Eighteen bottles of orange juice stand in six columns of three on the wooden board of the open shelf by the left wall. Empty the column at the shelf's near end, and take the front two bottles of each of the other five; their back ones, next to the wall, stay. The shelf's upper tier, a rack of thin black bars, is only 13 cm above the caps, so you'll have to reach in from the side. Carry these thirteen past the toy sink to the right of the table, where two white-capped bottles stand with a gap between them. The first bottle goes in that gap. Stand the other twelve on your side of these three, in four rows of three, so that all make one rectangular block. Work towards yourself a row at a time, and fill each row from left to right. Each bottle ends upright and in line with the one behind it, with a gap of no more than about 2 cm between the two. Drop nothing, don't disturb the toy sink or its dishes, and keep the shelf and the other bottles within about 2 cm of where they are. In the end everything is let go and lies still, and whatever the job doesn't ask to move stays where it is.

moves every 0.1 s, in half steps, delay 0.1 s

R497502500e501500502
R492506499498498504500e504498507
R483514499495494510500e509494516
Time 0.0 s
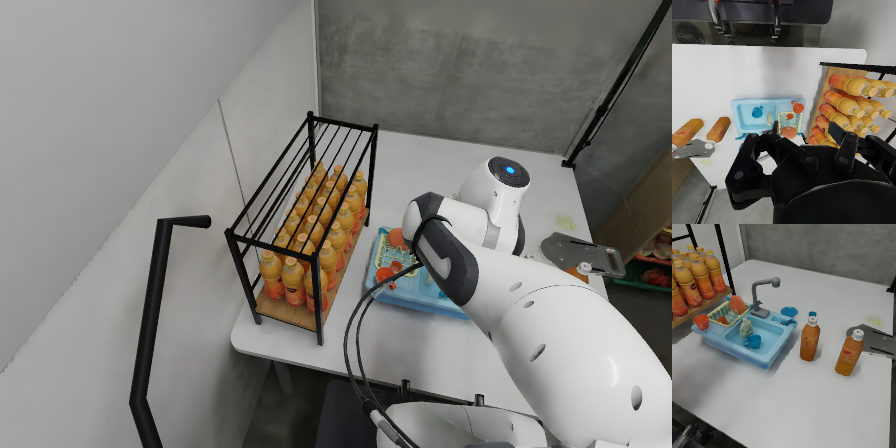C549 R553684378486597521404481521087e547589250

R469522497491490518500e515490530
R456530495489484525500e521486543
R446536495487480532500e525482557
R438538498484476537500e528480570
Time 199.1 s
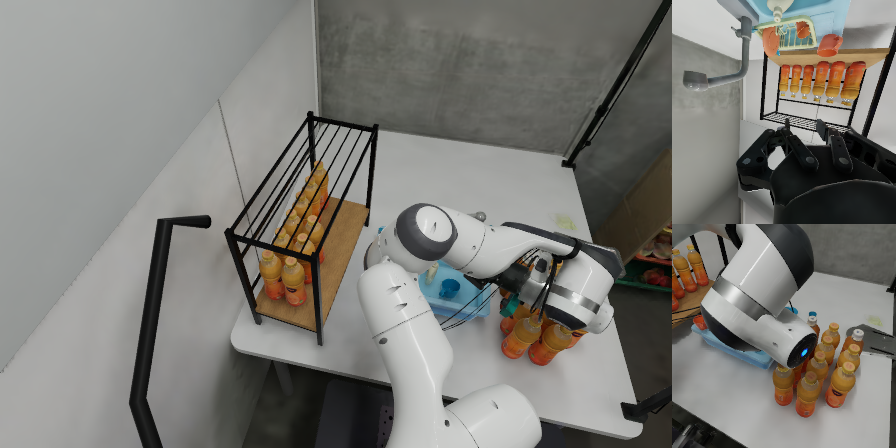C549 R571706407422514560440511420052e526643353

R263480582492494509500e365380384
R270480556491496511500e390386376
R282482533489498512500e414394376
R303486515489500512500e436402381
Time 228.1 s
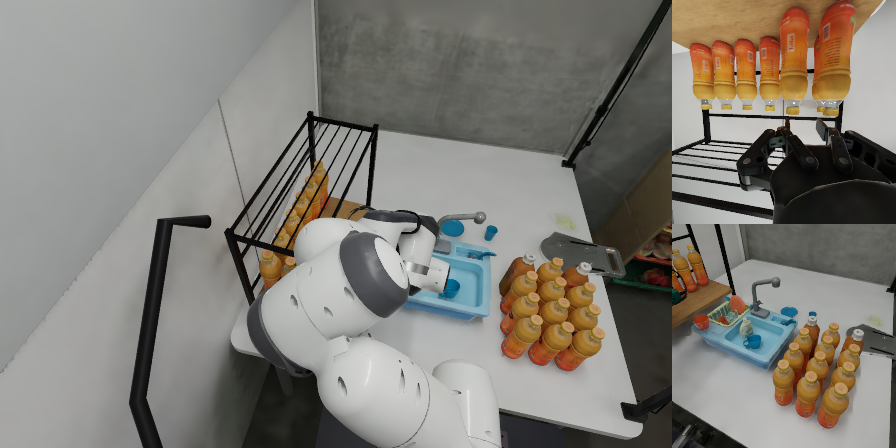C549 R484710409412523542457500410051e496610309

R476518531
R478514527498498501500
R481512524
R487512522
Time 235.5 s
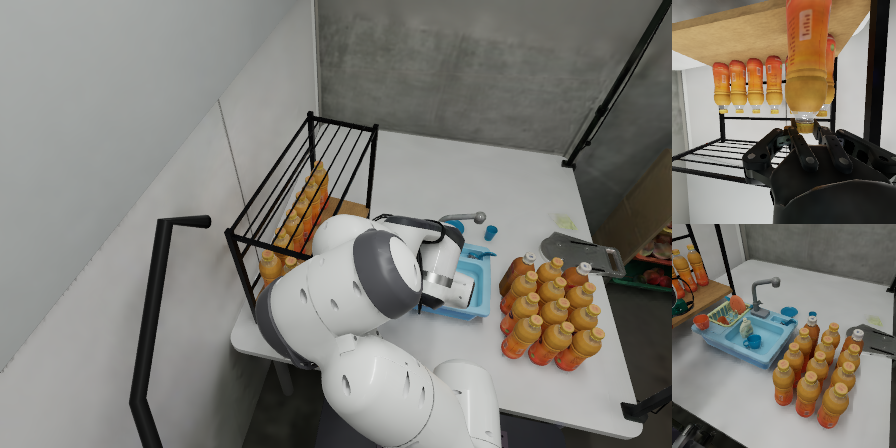C549 R504711397417526549449498414032e501606309

R578470468507512505490
R564472477507510505490
R568472479508510504490e501504510
R577470482508512504490e501508517
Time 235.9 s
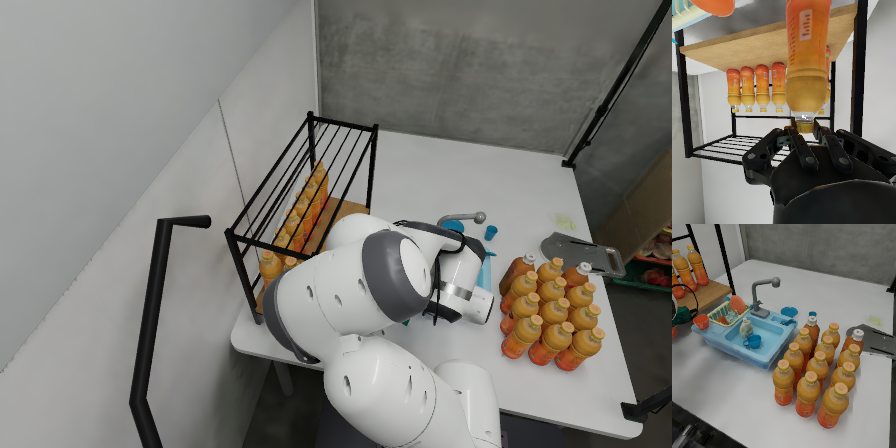C549 R513710392420526554444497417032e503604309

R591470484508514504490
R579472491510512502490
R586474493508514501490
R589474493508514501490
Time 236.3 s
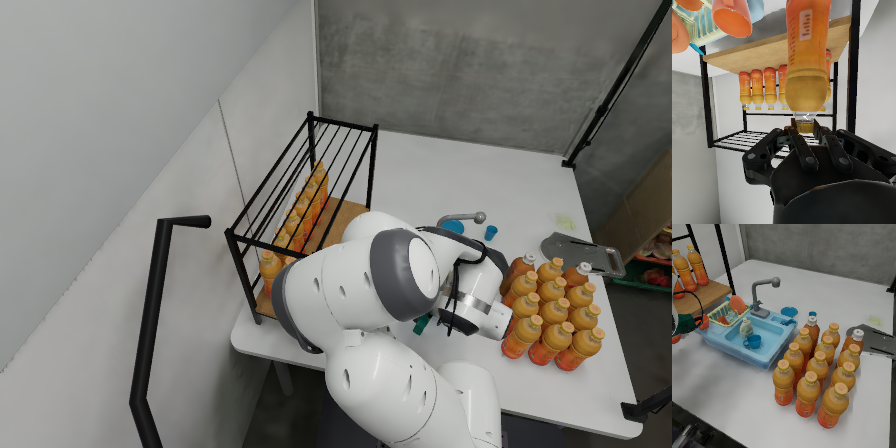C549 R523709389423525559438497421032e505604311

R599474490507516499490
R584474494507512499490e494528539
R587474495509514498490e495530544
R591476493509514498490
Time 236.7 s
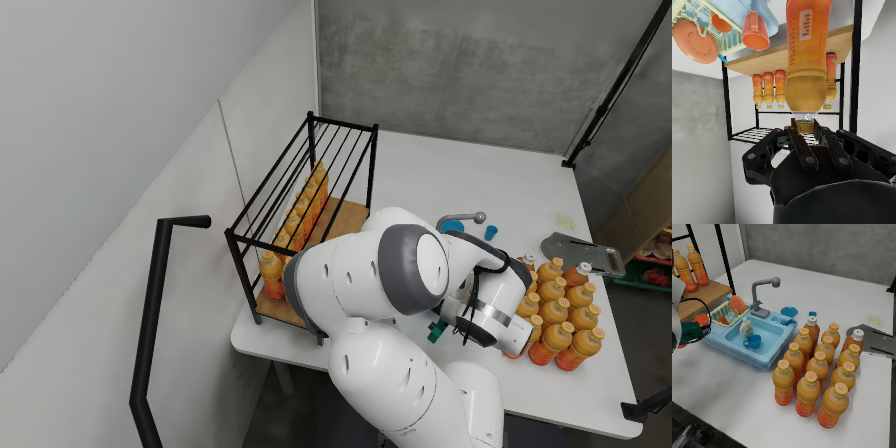C549 R536709386429524566431496428032e509604316

R602478490507516496490
R587478495507514496490
R590476492507516496490
R592476491507516496490
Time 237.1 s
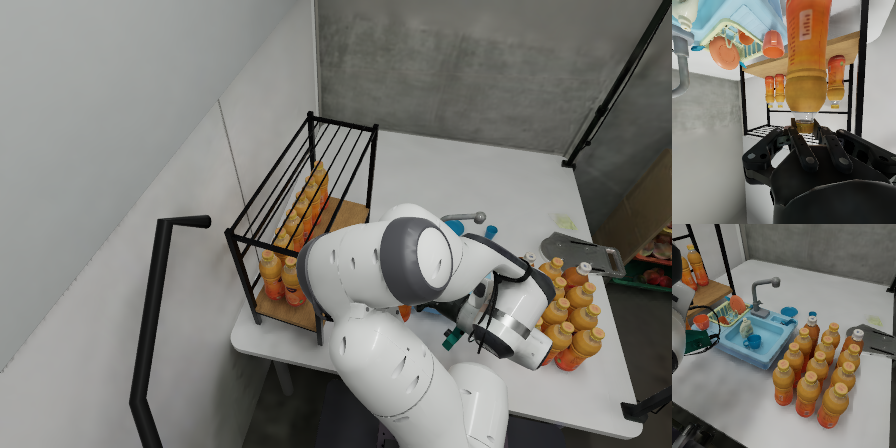C549 R548709383435524572425497434032e512605321

R601476486506518498490e517534557
R586478490506514498490e508536553
R591480486507516496490
R592484482506516495490
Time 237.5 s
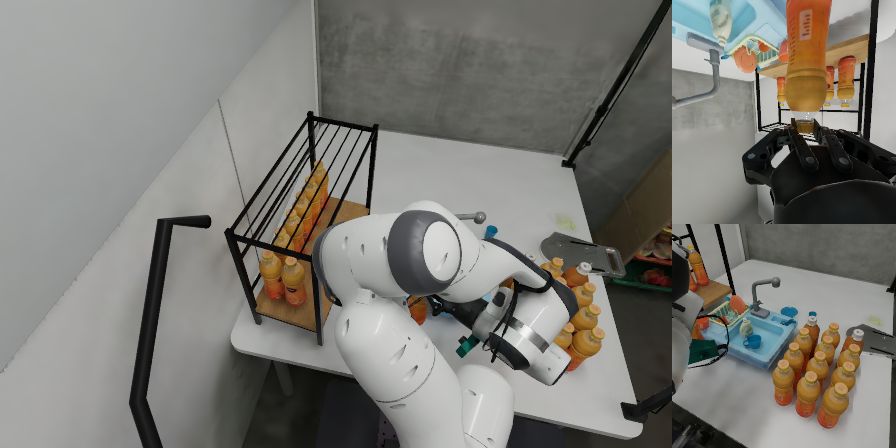C549 R558708381442523578420497441032e516606325

R601486477505518496490
R584486482505514496490
R585488480505516496490e528538555
R588490478505518496490e532540557
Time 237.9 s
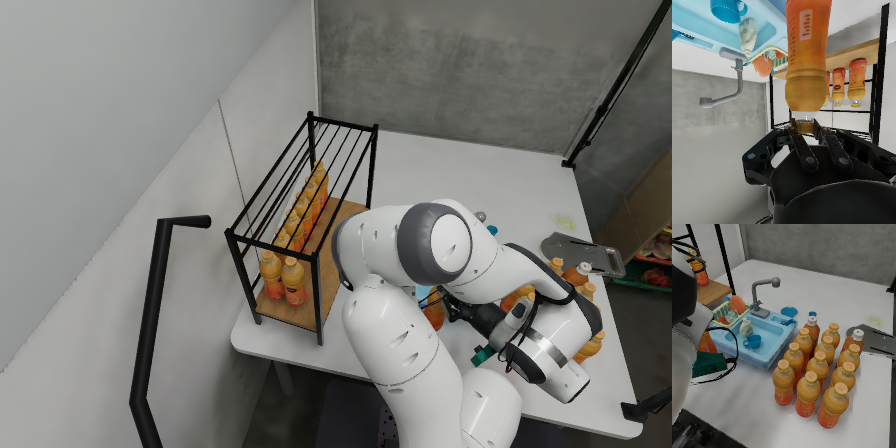C549 R570708377450524583414497449032e522608330

R596494471505520496490
R579496475505516496490
R580500471505516496490
R584502469505518496490e548548559
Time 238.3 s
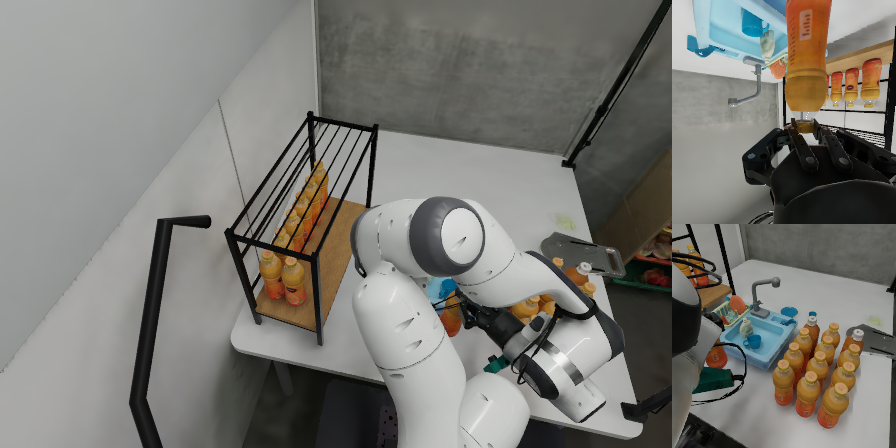C549 R581709373459523588409497459032e529610335

R592506464503520497490e556554563
R579502473502516496490
R583508472502516496490
R586512472503516495490
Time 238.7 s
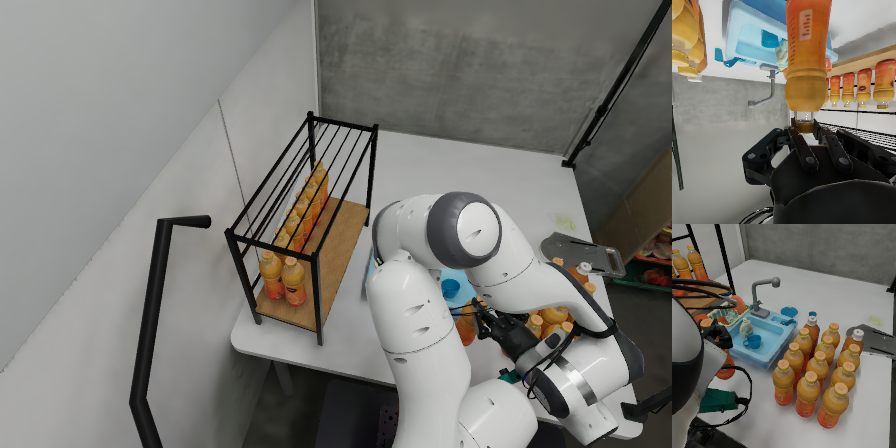C549 R590711367468524592405497468032e537613340

R595516467503518495490e572568560
R585512473505516496490e558570556
R586518472503516495490
R586528469502516496490
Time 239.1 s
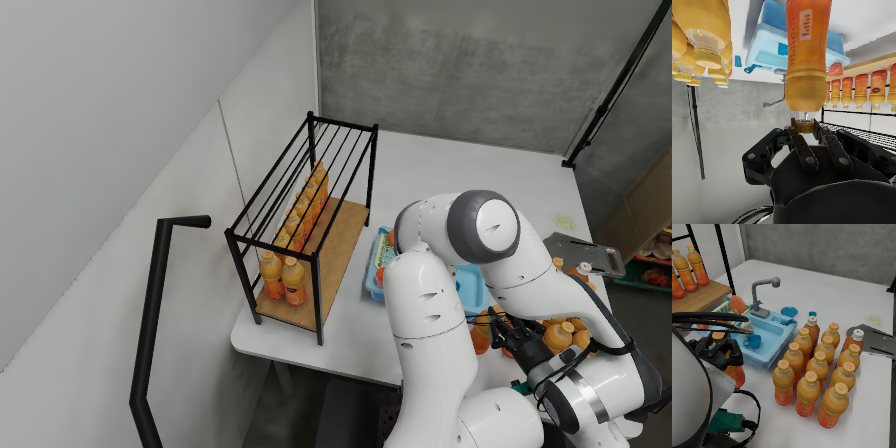C549 R600714362477523595403498477032e547617344

R592536467502516496490
R578528471502512496490e561590551
R579532473503512497490e564600548
R579542473502512499490
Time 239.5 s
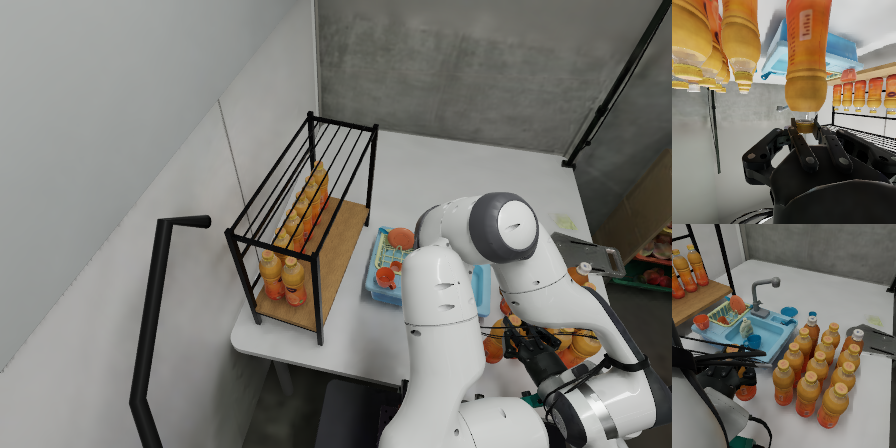C549 R611719358486522596401499486032e556624348

R582556470500512500490
R569548473500508500490e555606537
R567550474500508500490e555610534
R562552477500508500490
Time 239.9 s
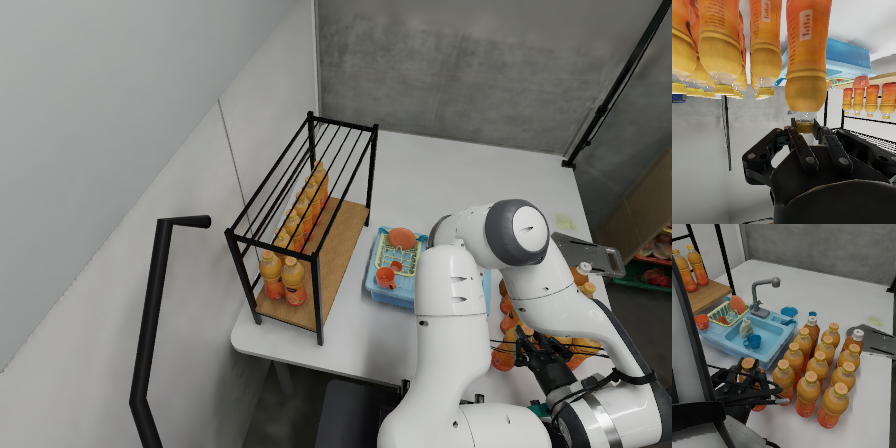C549 R620726355492523597400501492032e564633352

R556556479500506503490
R549552480501506504490e538606523
R543544482502504506490e529606522
R534538482502504506490
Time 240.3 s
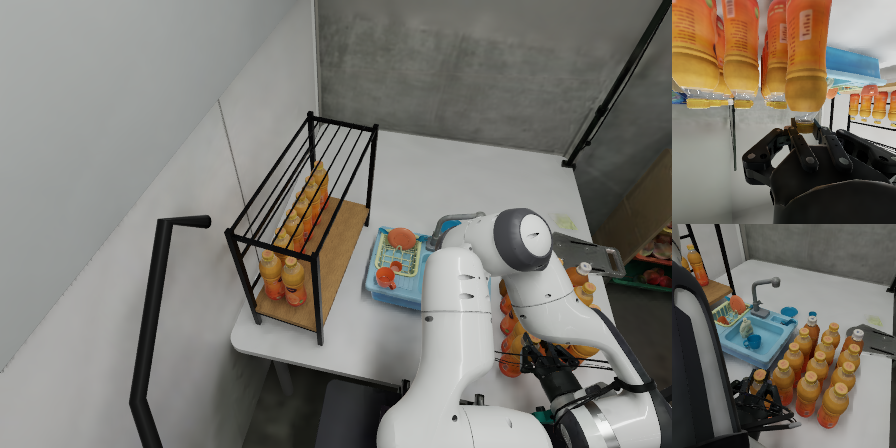C549 R626733354496523597400502495032e569641354

R524536482
R521530482e507586515
R520522483502502506490e504584515
R517522483
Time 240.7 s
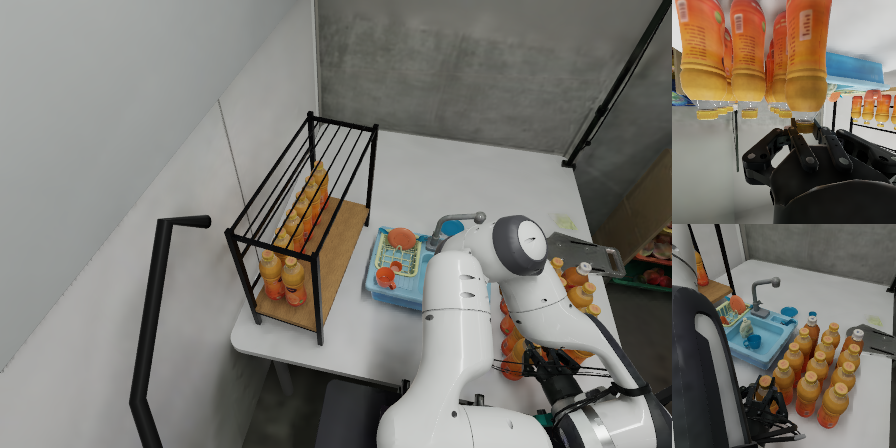C549 R628737354496523597400502496032e570649356

R513524481
R510524484
R510516484e501564507
R513510484502502506490e501556507
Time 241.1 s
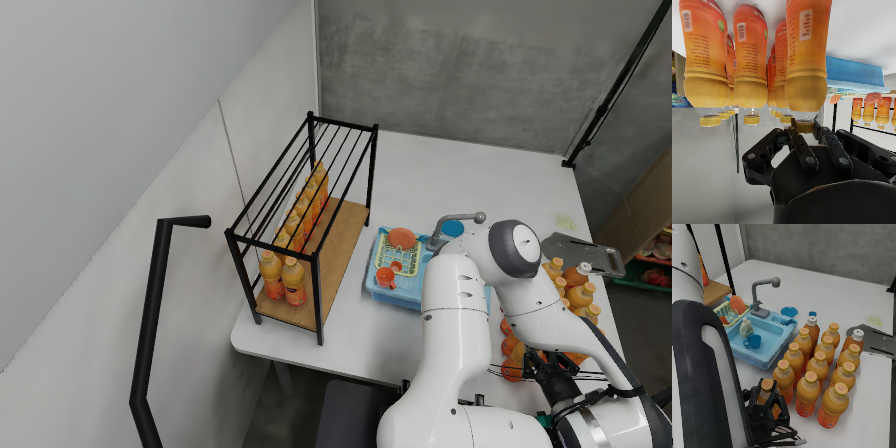C549 R629740354496523597400501495032e570653356

R510508481
R506508482
R506508482
R506508482
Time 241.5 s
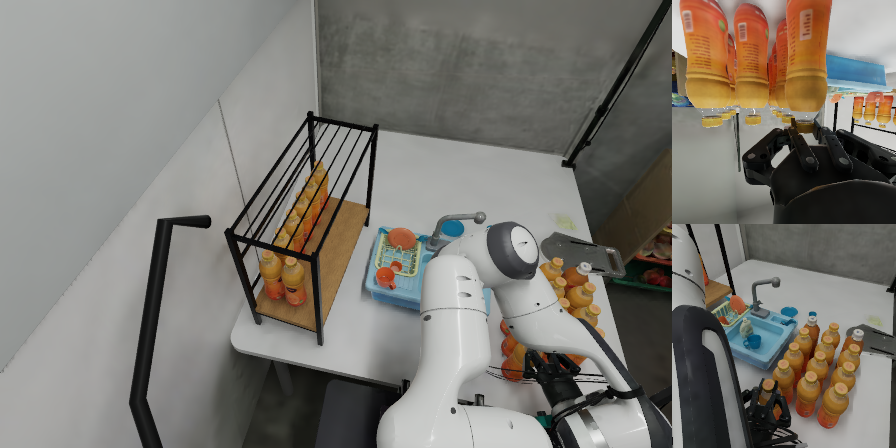C549 R629740354496522597400501496032e570656357

R504508483
R502508487
R501508492
R502508493
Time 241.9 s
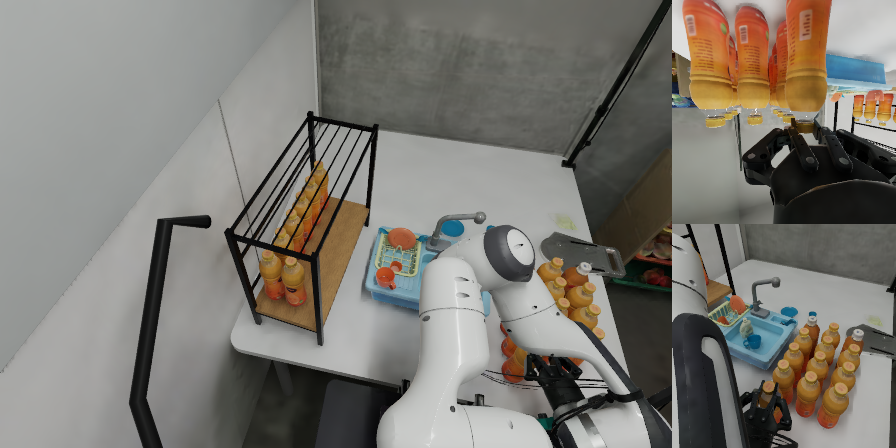C549 R630740352496522598400500496032e570659357

R500508494
R500508494
R500508494
R500508494
R499508496497500500520
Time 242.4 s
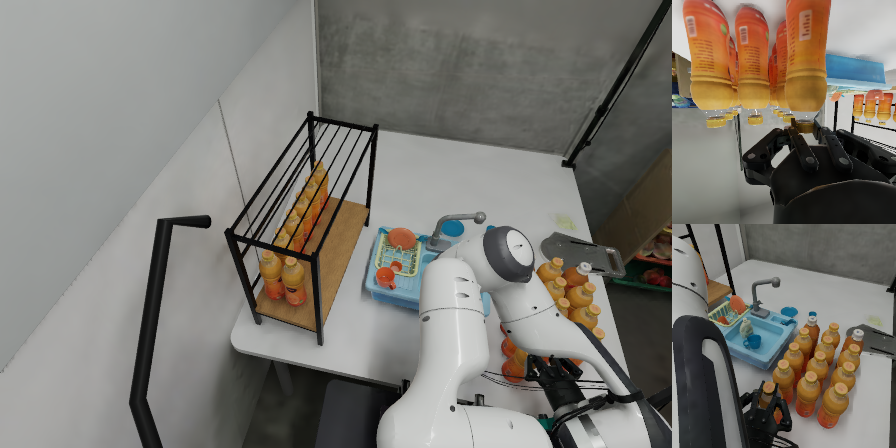C549 R630740352496521598400499496032e570660357

R499508496497500500520
R499508496497500500520
R499506498497500500514
R498502504499500498505
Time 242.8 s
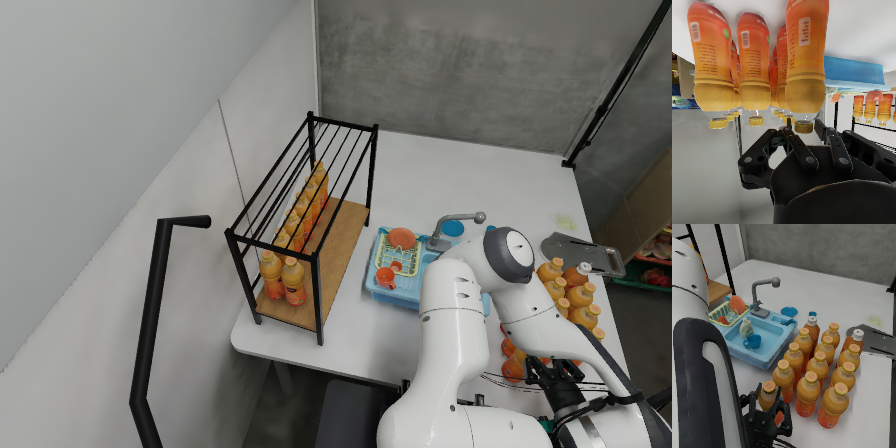C549 R630741351496523597400499496052e571661357

R498500507
R499498508
R499498508
R498498507
R498498507
R497496505
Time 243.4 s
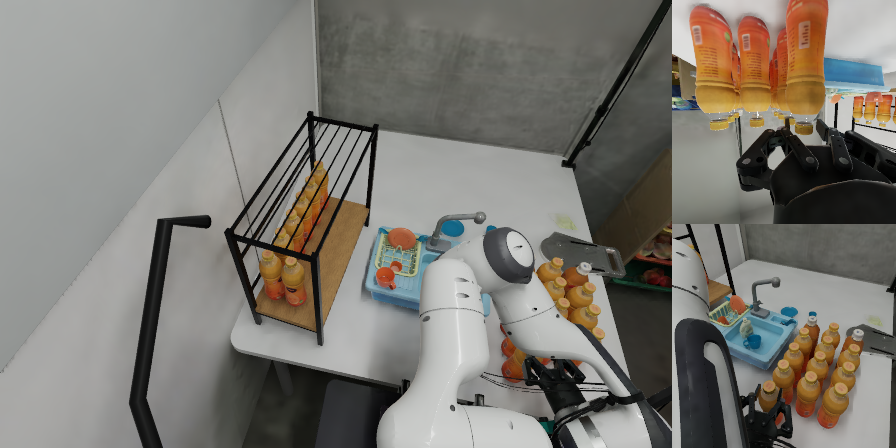C549 R630741351496523597400499496052e571661357

R497498505
R494474502
R492452499
R483416514
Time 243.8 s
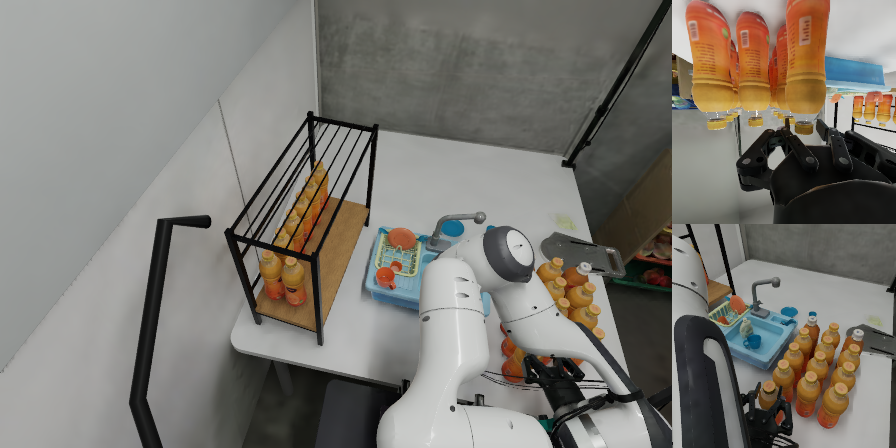C549 R630739352496523597400500495052e567657358

R476386531497500500500
R460368552e363410506
R448366565495500504500
R429376568495500504500
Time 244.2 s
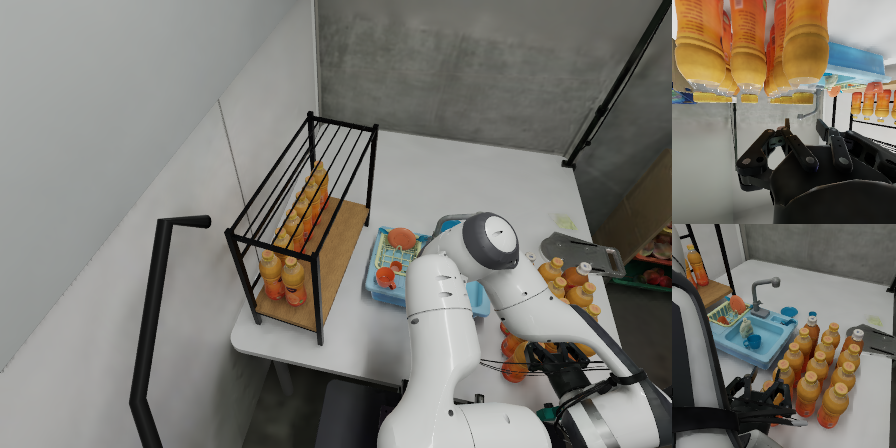C549 R626724358494525597400501494052e555649358

R415386564495500504500
R436420539
R461450519e419454472
R488472502e471474485
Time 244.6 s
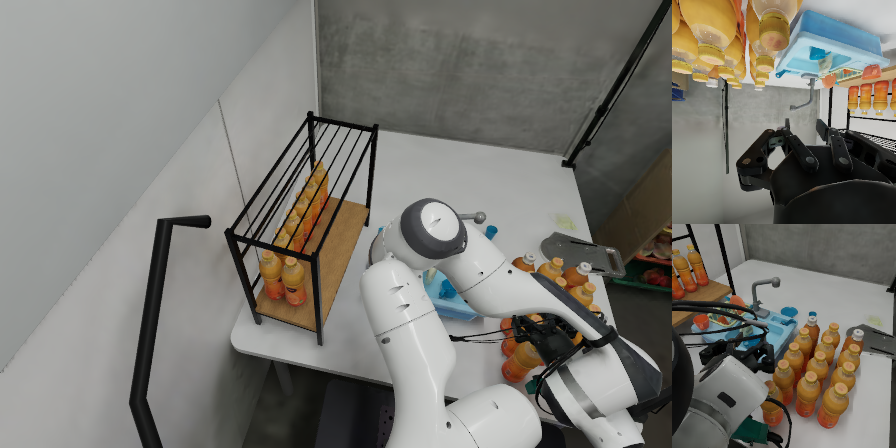C549 R614713366493529595400500492052e533639355

R509478498
R516478500
R515478503
R511480504
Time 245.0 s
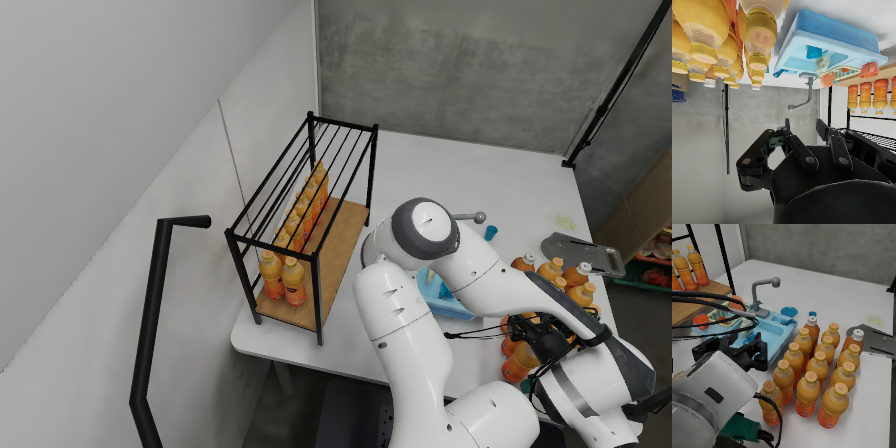C549 R615712365494528596400500494052e530637353

R507486505
R502492506
R500496506
R497498503
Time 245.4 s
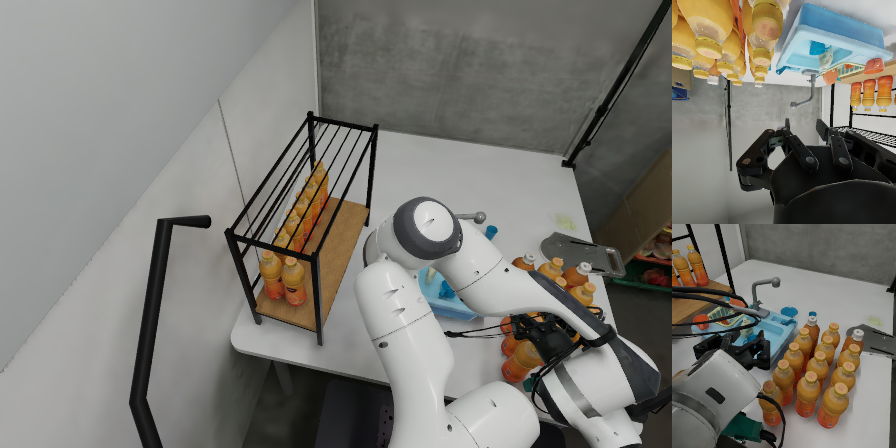C549 R616710366495527596400500495052e531636353

R496498501
hold
hold
R478506521498490501500e487504498
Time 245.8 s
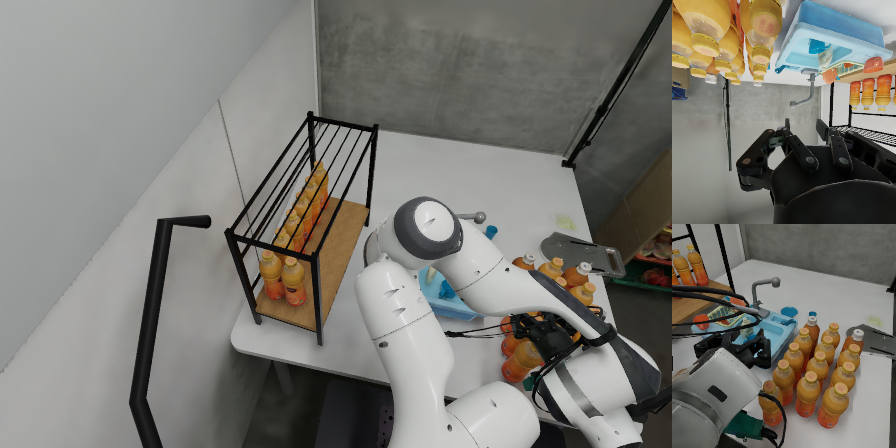C549 R616710366494526596400499494052e531636353

R419516581498464504500e460500490
R322528655500426506500e424494475
R338528640498434504500e427494475
R246534670500406503500e396488457
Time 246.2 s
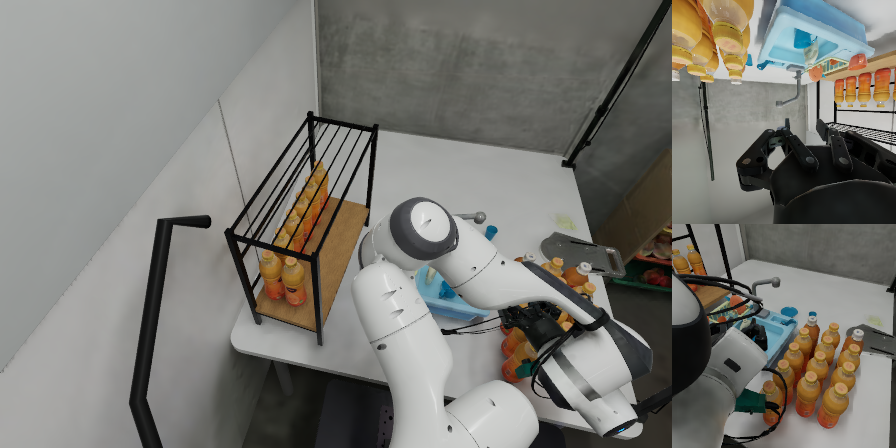C549 R596711384465525590407494465052e524636351

R310528613499432498500e425490467
R211526623504404502500e406482448
R285520580504432499500e434484459
R184516573510402502500e414478439
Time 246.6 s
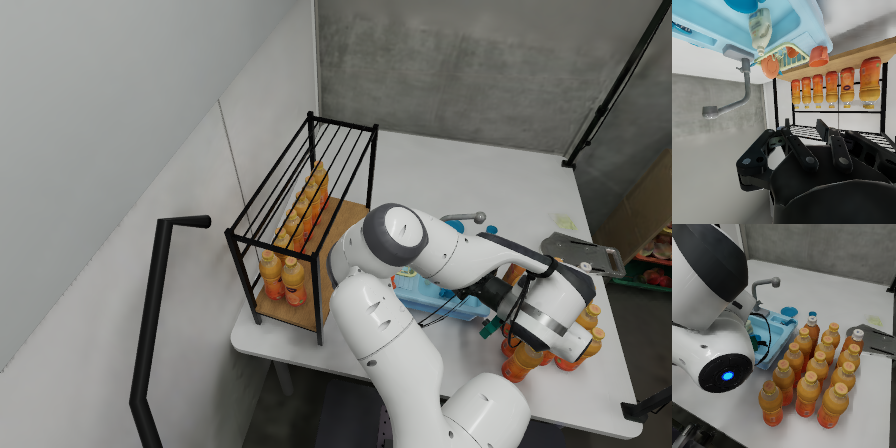C549 R560713401429522567431493428052e511635345

R268514542507430499500e439482452
R185506518510406502500e423478434
R274506502507434502500e446484451
R223500472510418505500e440482438
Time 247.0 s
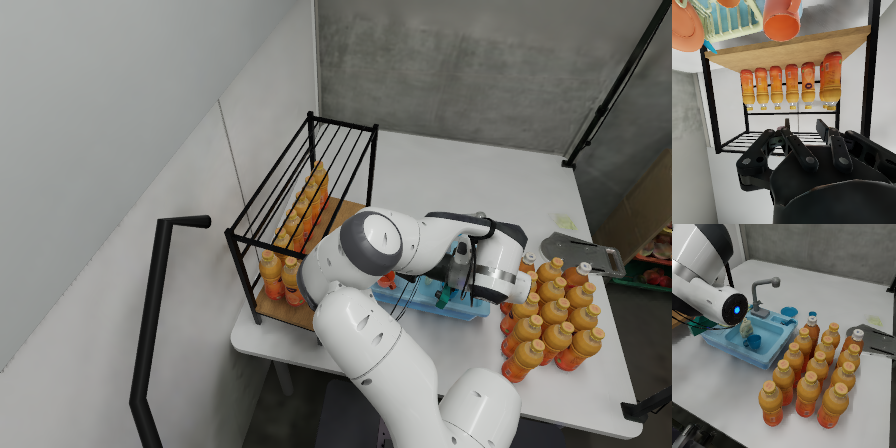C549 R524712405408518536463495407052e502633338

R225498447511418504500e441482437
R294502451508438504500e459486451
R343504454507454502500e468490462
R422512469504478499500e486494480
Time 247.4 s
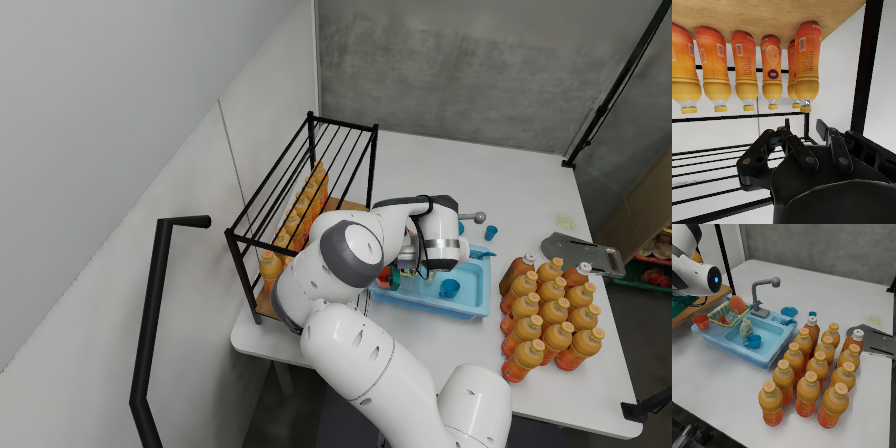C549 R488710399401515500500499400052e495631330

R466516482503490500500
R487518488
R491518489
R491518489
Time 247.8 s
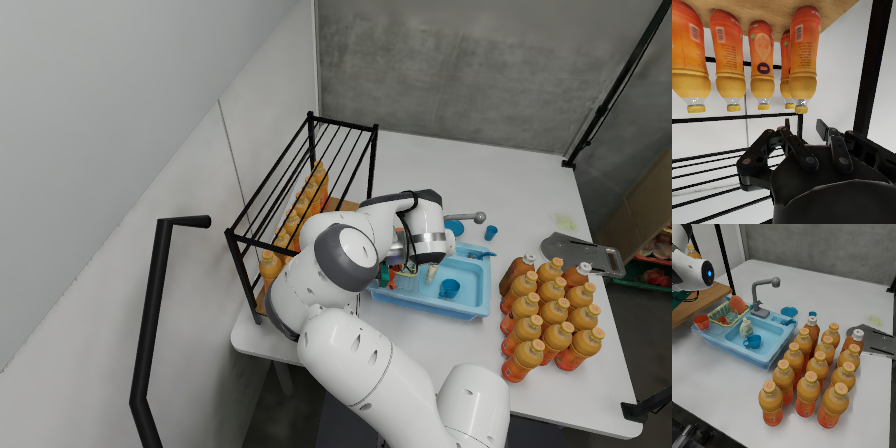C549 R487709399401515498502500400052e493631329

R488518489
R489516491
R492512494
R497508500
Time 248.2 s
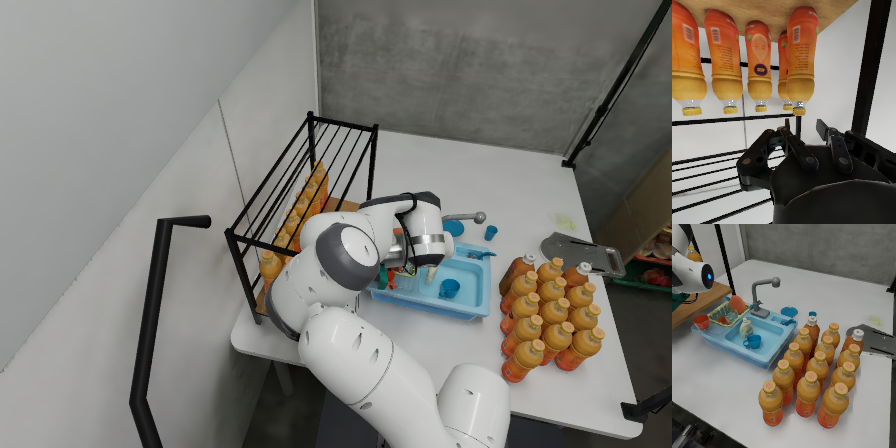C549 R485711397401514497503500400052e494631329

R500504503
hold
hold
hold
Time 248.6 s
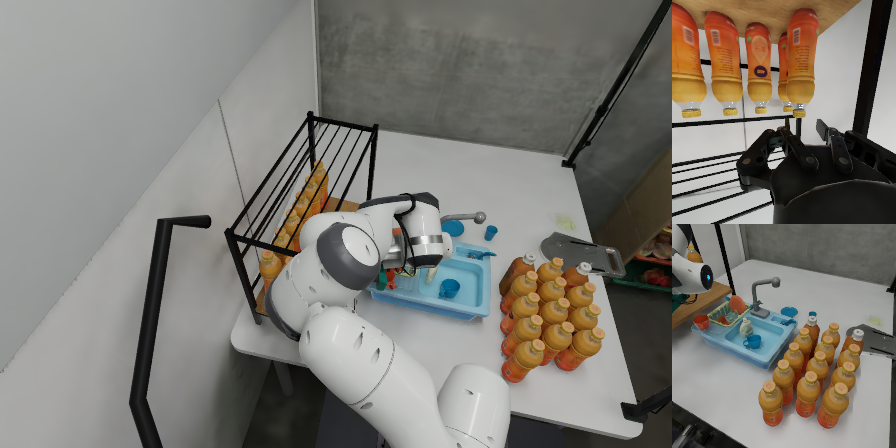C549 R485712398401515497503500400052e494630329

hold
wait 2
R471506496
R441510492499502498500
R420510492
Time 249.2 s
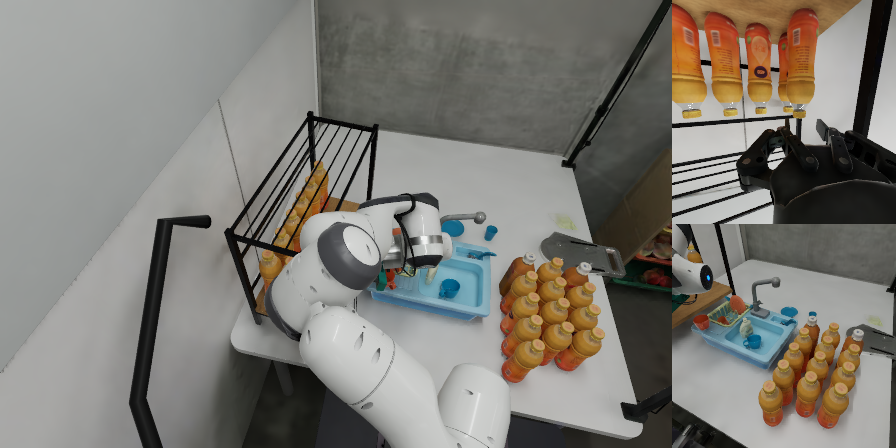C549 R483713397401515497503500400052e493630328

R413506493
R420502495
R442498499497506500500
R459496504496508501500
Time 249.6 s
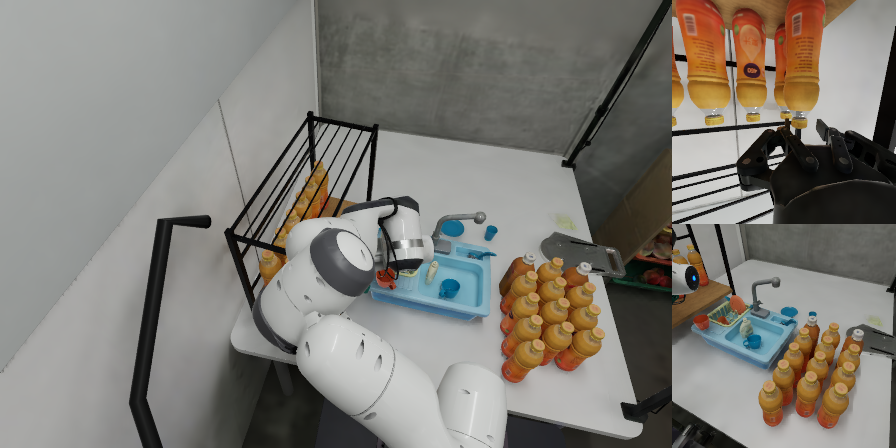C549 R471714395401516496504501400052e490628323

R468496506496508501500e478504474
R475496508496506501500e481506477
R478498505497506500500
R484500506
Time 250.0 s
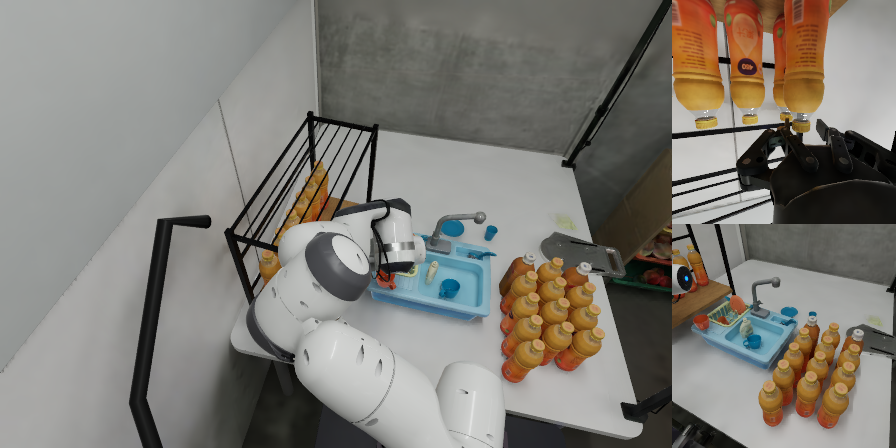C549 R467714395401515497503500400052e489627320

R488500505
R493500504
R494498505
R494498505
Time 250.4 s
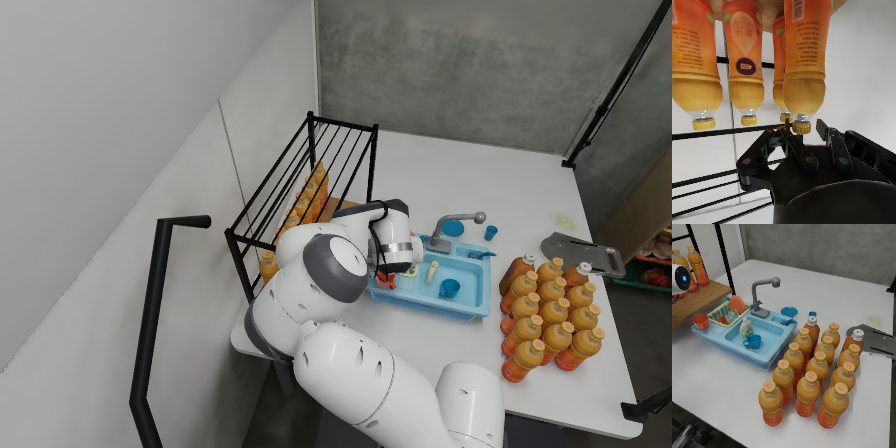C549 R467714395401515498502500400052e488627320

R494498505
R495500504499502498460
R498500501499502498460
R501502502499500498460
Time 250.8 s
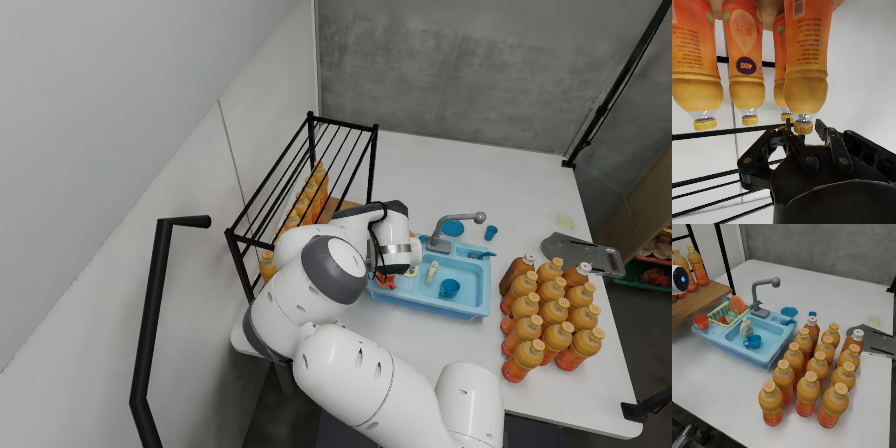C549 R466713396401514499501499400040e488627319

R504502502500500497460
R504502502502498499467
R503502500502498499467
R503502500500498500467
